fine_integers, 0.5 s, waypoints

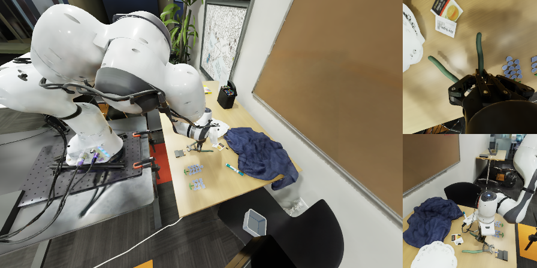R 494 -53 46, 0 -1 -100, -46 -89 1, 15. Camera 250 -507 754, 33 61 -73, 92 -37 10
49418,-5343,4558,30381,-7493,62,1481

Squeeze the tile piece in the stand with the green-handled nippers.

49330,-5732,3806,30487,-7273,-69,2
